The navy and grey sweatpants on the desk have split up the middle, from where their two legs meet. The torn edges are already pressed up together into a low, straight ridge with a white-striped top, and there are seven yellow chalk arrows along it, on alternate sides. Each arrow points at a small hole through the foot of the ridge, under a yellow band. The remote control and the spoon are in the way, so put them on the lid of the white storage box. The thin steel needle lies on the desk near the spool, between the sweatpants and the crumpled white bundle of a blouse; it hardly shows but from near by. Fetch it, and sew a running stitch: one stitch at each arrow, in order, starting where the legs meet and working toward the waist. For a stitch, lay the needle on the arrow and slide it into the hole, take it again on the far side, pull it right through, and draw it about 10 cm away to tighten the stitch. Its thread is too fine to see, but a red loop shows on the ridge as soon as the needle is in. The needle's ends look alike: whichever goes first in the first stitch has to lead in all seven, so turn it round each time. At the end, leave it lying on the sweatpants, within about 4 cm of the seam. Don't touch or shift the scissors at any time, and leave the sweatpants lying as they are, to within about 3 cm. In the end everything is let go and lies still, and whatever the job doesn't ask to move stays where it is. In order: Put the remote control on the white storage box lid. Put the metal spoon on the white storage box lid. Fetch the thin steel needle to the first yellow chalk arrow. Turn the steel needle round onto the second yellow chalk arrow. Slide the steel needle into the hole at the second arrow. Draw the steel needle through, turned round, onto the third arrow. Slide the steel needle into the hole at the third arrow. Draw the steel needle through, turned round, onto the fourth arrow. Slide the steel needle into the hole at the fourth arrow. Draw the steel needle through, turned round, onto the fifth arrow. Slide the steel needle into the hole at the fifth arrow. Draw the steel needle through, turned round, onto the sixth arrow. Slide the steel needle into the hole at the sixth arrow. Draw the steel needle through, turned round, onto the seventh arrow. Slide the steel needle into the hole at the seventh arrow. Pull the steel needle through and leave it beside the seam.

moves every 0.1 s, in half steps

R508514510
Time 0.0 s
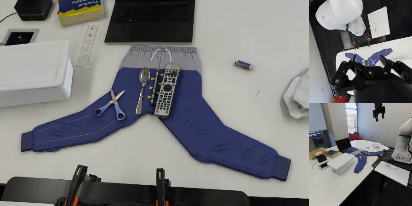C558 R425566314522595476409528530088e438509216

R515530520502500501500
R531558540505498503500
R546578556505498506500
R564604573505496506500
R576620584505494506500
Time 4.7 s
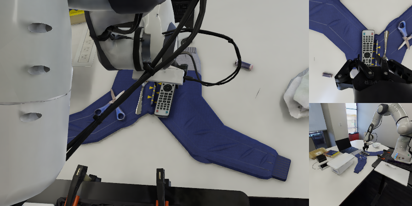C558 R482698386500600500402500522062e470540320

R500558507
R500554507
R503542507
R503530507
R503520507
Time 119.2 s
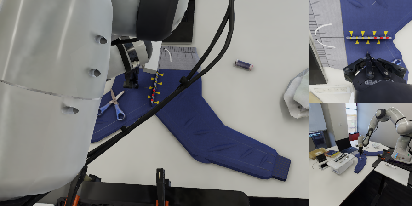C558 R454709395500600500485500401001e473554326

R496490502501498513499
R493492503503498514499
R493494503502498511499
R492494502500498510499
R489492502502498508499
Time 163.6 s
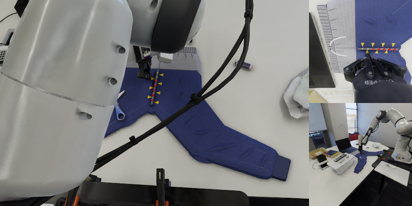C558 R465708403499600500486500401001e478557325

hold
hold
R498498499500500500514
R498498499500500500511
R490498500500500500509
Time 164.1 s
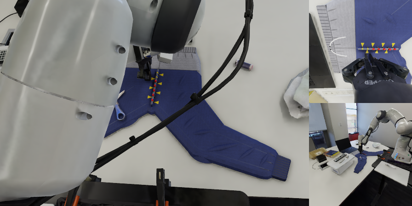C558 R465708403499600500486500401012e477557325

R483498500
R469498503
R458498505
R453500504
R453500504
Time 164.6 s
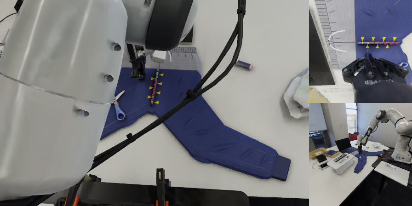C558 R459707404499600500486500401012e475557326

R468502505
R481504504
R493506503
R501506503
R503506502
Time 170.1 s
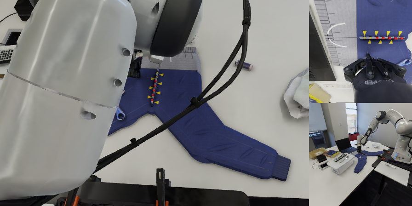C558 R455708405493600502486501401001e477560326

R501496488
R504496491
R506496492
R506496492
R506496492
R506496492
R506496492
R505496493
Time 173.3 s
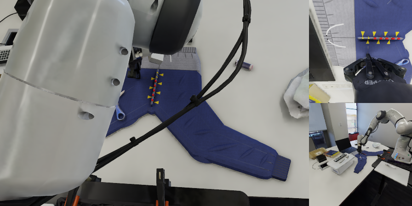C558 R456708404494600501486500401001e477558326

R513504502
R517504500
R524502500
R527502499
R528502498
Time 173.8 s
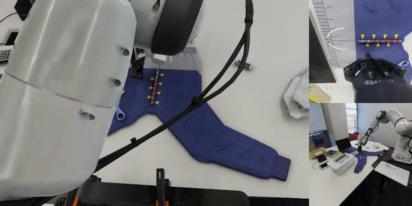C558 R459708404494600501485500401001e478558326

R528502498
R523502499
R518502498
R510502500
R507502500
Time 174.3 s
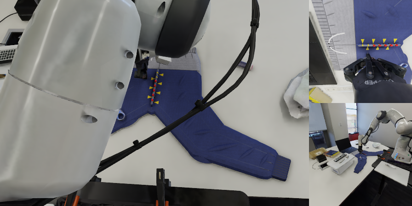C558 R462708404494600501484500401001e479558325

R504502501
R504502501
R504502501
R503502499
hold
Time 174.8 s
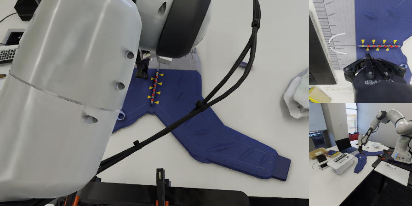C558 R462708403494600501486500401001e480558325

hold
hold
R494502501
R494502501
R496502499
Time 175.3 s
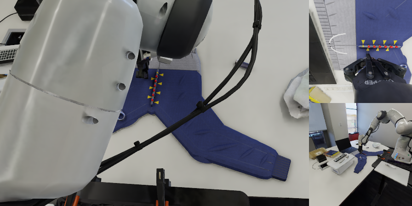C558 R462708404494600501486500401001e480558325

R497502501
R498504499
R498504499
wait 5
R506500502
R512500501
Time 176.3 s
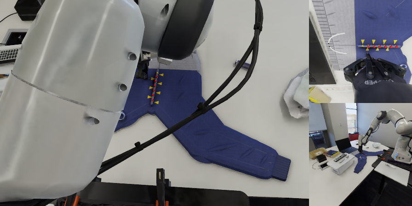C558 R462708403494600501486500401001e480559325

R520500499
R526500498
R527500496
R526500498
R518500498
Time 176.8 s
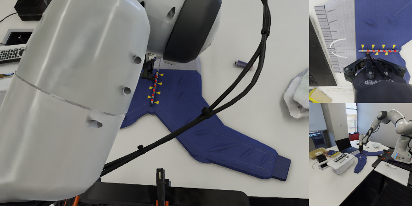C558 R467708403494600501486500401001e482559324

R511500498
hold
R500500500
R497500501498500499514
R497500501498500499512
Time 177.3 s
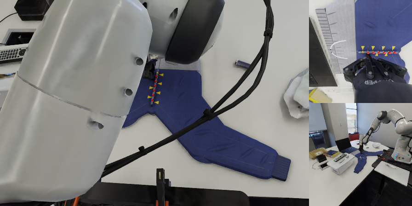C558 R468708403493600501486500401007e483559323

R500500500498500499509
hold
hold
hold
hold
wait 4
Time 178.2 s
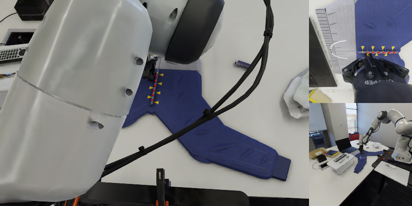C558 R468708403494600501486500401012e483559323

hold
R497486501
R497472501499500497500
R500460500499502494500
R502450497499502494500
R517452492498502492500
R529458486498502492500
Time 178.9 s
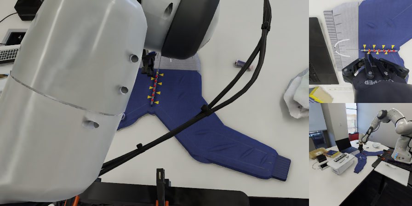C558 R468704405496600501487500401012e482557323

R545470477498502492500
R558480472498502492500
R555492470497502493500
R546498471
R529506476
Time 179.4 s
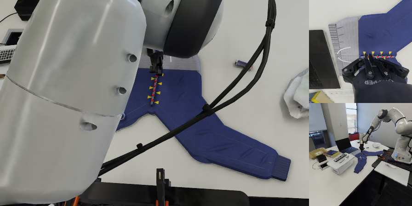C558 R476703404499600500485500401012e483555322

R515514479
R504520483
R500524486
R500522490
R502518497
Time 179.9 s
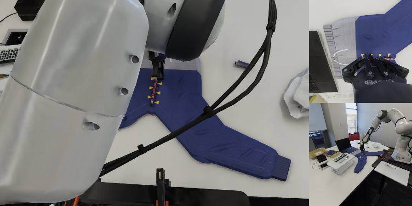C558 R476706401499600498485498401012e483557322

R504514501
R505512503
R507510505
R505508506
R505506506
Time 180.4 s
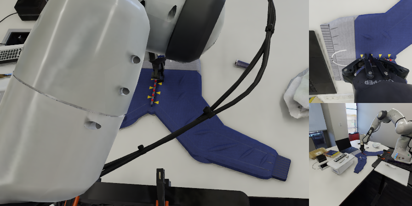C558 R476708401499600498485498401012e483558323

R505506506
R504506505
R504504505
R504504505
R502502504
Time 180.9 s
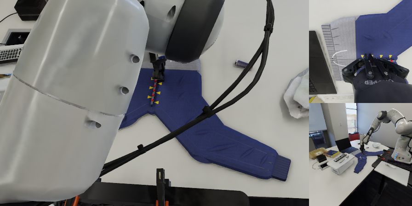C558 R477708401500600499486499401012e483558323

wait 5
R499504497
R499508497
R499508497
R498506499
R500506500
R500506500
R500506500
R500506500
R500506500500500500488
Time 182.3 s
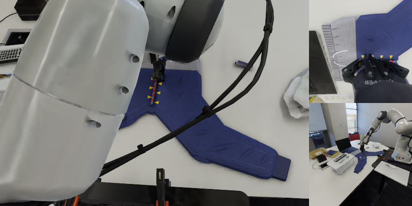C558 R477709401500600500486500401010e483558323

R500506500500500500488
R498506499500502500491
R498504499
R498498499
R499490497
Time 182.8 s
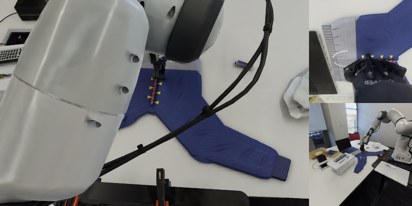C558 R477709401500600500486500401001e483558323

R504490498
R509490497
R518490495
R526488494
R539488493
R548486489
R557480488
R562474487
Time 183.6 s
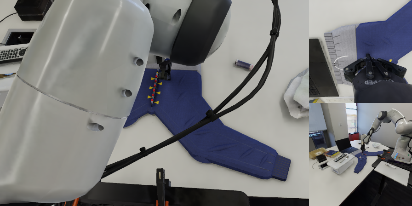C558 R483709401501600500484500401001e485558322

R564468488499502502500
R563462490499506502499
R556458492499548502500
R551456493498588503500
R548456494498622503500
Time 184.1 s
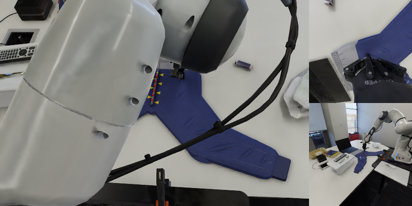C558 R495707400500600501458501409001e489558320

R545456494498636503500
R541456497499642502500
R537458499499644502500
R519462501499646502499
R501466503499646502499
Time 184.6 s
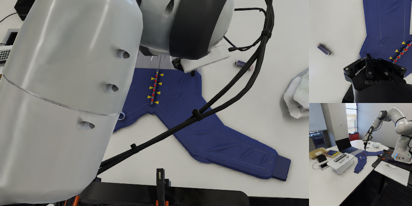C558 R503704400501600501403501477001e484555322

R472472505499646502499
R451476508499646502499
R437478508498648503499
R433480505498648503499
R434480504499648504499
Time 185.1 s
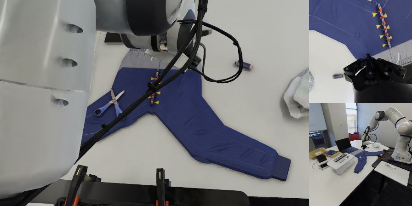C558 R495703404501600500424501565001e470554327

R437482503501648503499
R440486500499650504500
R439490497499650504500
R445506492497616505499
R451522486497580505499
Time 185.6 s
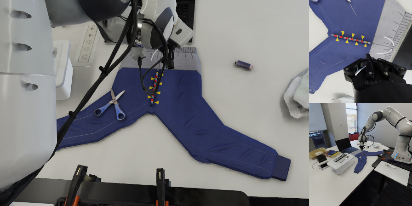C558 R484703408503600502498498600001e456555330

R466528482495546507499
R481528482495526507499
R493520488497516508499
R497514493498510506499
R495508497498508506499
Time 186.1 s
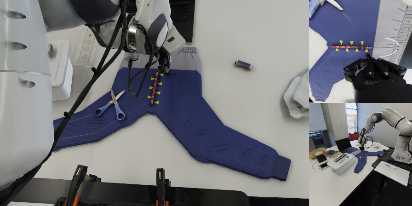C558 R481707407503600500511499599001e453558331

R493504495498506506499
R492502494498506506499
R492500494498506506499
R493500493498506506499
R493500493498506506499
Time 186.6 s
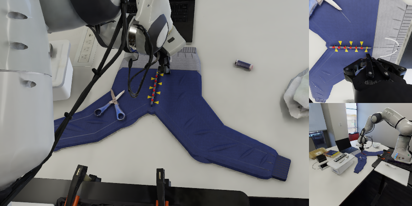C558 R481708407503600500513499599001e453558331

R493500493498504506499
R493500493498502506499
R493498493
R495498494
R496498495
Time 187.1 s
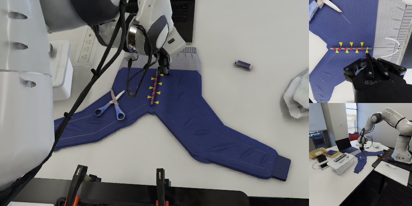C558 R481708406501600500515500599001e453558331

R497496498
R498496499
R498496499
R500496500
R500494500
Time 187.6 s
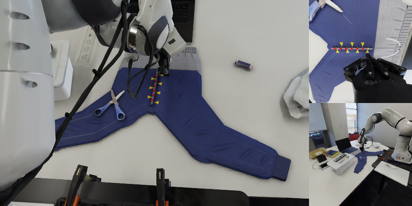C558 R481708406500600500514500599001e453558331

R499494502
R499494502
R497496501
hold
hold
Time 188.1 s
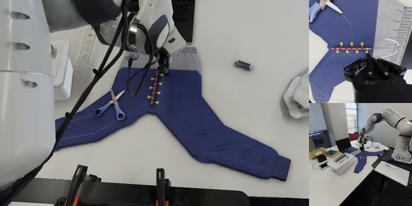C558 R480708406500600500514500599001e453558331

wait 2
R502500494
R500500493
R500500493
R500500493
R500500493
R500500493
R500500493498500499514
R500500493498500499511
R501498496501500498509
hold
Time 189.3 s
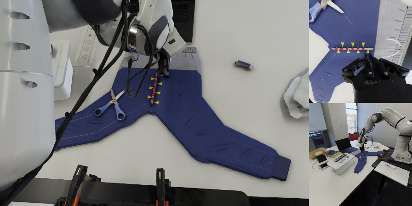C558 R480708405500600499514501599012e453558331

hold
hold
hold
hold
hold
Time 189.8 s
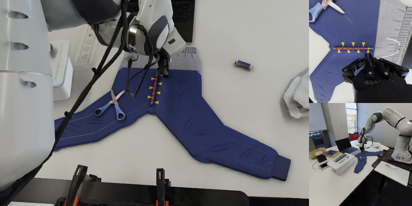C558 R480707405500600500514500599012e453557331

hold
R509502501
R517500500
R531500497
R545500494
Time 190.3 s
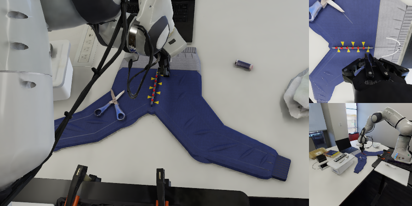C558 R481707405500600500514500599012e454557331

R553502493
R555502494
R543504498
R529506500
R515506503
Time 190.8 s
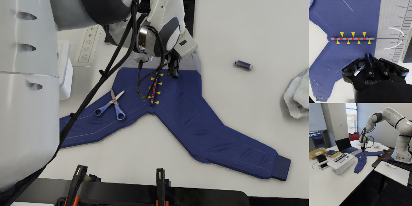C558 R489707403501600500515500599012e457557331

R508508506
R505508506
R505508506
R505508506
R505508506
R505508506
R505508506
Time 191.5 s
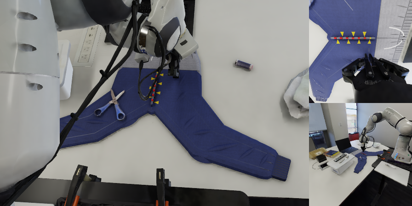C558 R489707403501600500514500599012e457557331

R504508508
R503508507
R501506506
R499504504
hold
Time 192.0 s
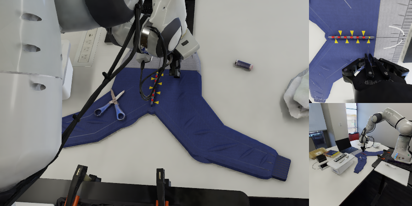C558 R490708404500600500514499599012e458558331

hold
hold
R498500496
R498500496
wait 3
R499502497
R499506497
R499506497
R499506497
R499506497
R499506497
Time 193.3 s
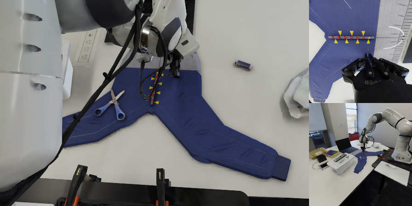C558 R490708404500600500514500599012e458559331

R499506497497500501488
R499506497497500501488
R500506500500500500491
R500504500
R500498500
R500492500
R500492500499500497500
R500492500499500494500
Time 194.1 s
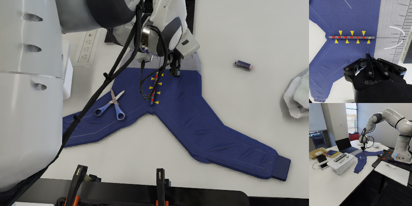C558 R490709404500600499514501599001e458559331

R500492500498500492500
R500494500500500490500
R502494501499500487500
R502494501499500487500
R502494501500500490500
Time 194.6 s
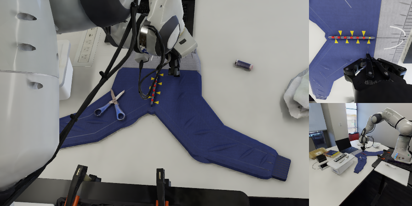C558 R489708404503600498514501599001e456559331

R502494501500500493499
R503496499
R503496499
R503496499
R503496499
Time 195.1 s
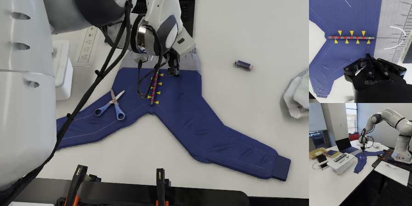C558 R489708404505600498514501599001e454559332

R501496498
R501496498
hold
hold
hold
hold
